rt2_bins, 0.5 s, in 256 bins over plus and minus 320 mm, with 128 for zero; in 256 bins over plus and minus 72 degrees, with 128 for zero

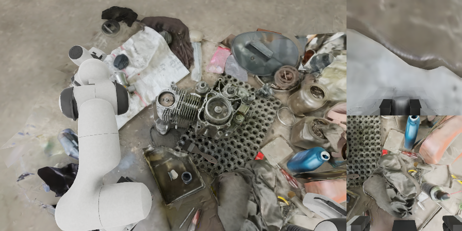R 329 -271 446, 1 -1 -100, 0 -100 1, 77. L 434 883 25, 21 17 -96, 98 -4 21, 19. Camera 145 140 1113, 27 18 -95, 57 -82 0

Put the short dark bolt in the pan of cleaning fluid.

0 128 128 128 128 128 128 2 120 103 155 122 147 105 236
